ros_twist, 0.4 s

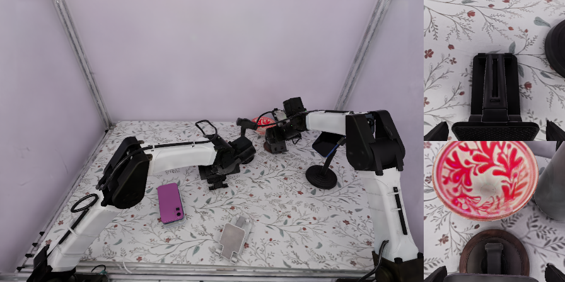R 576 -253 60, 59 18 -79, 29 -96 1, 93. L 384 12 67, 62 15 -77, 25 -97 1, 94. Camera -174 4 668, 76 3 -64, 2 -100 -2

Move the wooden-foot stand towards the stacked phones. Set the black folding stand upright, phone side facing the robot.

right_twist: {linear: {x: -0.001, y: -0.001, z: -0.001}, angular: {x: 0.00, y: 0.00, z: 0.00}}
right_gripper: {position: 0.094}
left_twist: {linear: {x: 0.000, y: 0.002, z: -0.001}, angular: {x: 0.00, y: 0.00, z: 0.00}}
left_gripper: {position: 0.094}
